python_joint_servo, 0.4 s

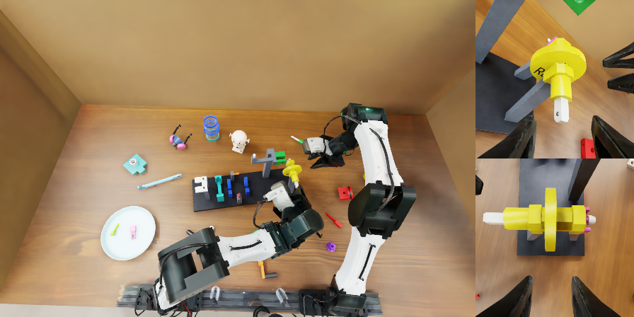R joints -5 128 124 -92 -28 -106, 410 -204 165, -6 49 -87, 99 14 1, 32. L joints -64 110 63 14 -48 -71, 313 -136 146, 91 -22 -36, 11 -71 70, 44. Camera 12 40 895, 49 1 -87, 3 -100 0
right.servo_j([-0.089, 2.228, 2.164, -1.614, -0.489, -1.851])
right.gripper.move(0.032)
left.servo_j([-1.110, 1.916, 1.106, 0.248, -0.832, -1.242])
left.gripper.move(0.044)

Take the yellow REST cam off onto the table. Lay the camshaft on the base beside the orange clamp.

right.servo_j([-0.076, 2.235, 2.149, -1.617, -0.496, -1.847])
left.servo_j([-1.110, 1.917, 1.106, 0.246, -0.839, -1.242])
left.gripper.move(0.043)
